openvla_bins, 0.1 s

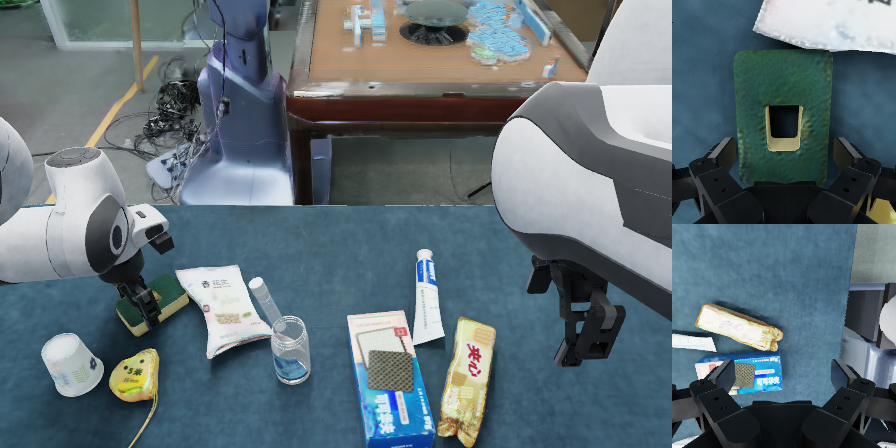R 222 101 530, 0 75 66, 2 66 -75, 85. L -349 151 911, 1 74 67, 71 47 -53, 85. Camera 747, -1 -73 -68

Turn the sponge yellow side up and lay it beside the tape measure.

121 124 133 126 124 137 255 128 128 128 128 127 127 135
